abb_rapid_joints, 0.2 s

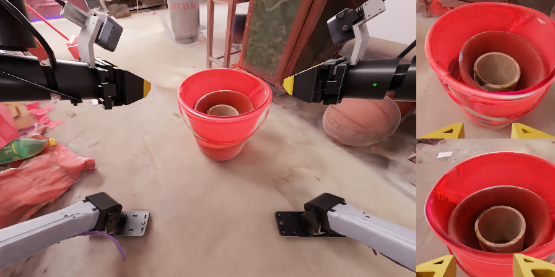R joints 25 47 76 -52 -18 0, 198 -166 404, 67 64 -37, 65 -75 -13, 31. L joints -30 50 77 -53 13 0, 198 152 399, 66 -63 -41, -66 -74 9, 25. Camera -88 9 562, 64 1 -77, 0 -100 -1
T_ROB_R: MoveAbsJ [24.7,47.3,76.1,-51.9,-17.6,0.3], vmax, fine, tool0;
T_ROB_R: g_MoveTo 31.4;
T_ROB_L: MoveAbsJ [-29.8,49.6,77.2,-52.6,12.8,0.1], vmax, fine, tool0;
T_ROB_L: g_MoveTo 25.5;

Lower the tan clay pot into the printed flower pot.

T_ROB_R: MoveAbsJ [24.5,48.1,76.2,-50.8,-17.6,0.1], vmax, fine, tool0;
T_ROB_R: g_MoveTo 31.7;
T_ROB_L: g_MoveTo 26.2;
